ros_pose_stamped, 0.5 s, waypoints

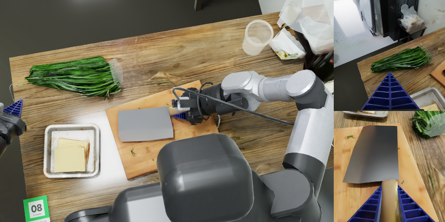R 351 -40 47, 9 73 -68, 100 -6 6, 31. L 430 419 228, 78 -42 -47, -48 -88 0, 0. Camera 41 47 1444, 22 -4 -97, -20 -98 0
right_pose: {position: {x: 0.3513, y: -0.0401, z: 0.0472}, orientation: {x: -0.659, y: -0.636, z: -0.311, w: 0.255}}
right_gripper: {position: 0.0306}
left_pose: {position: {x: 0.4305, y: 0.4186, z: 0.2284}, orientation: {x: 0.830, y: -0.212, z: 0.500, w: 0.128}}
left_gripper: {position: 0.0000}

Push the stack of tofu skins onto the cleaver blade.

right_pose: {position: {x: 0.3507, y: -0.0472, z: 0.0331}, orientation: {x: -0.663, y: -0.633, z: -0.302, w: 0.262}}
right_gripper: {position: 0.0000}
left_pose: {position: {x: 0.4311, y: 0.4188, z: 0.2285}, orientation: {x: 0.830, y: -0.211, z: 0.500, w: 0.128}}
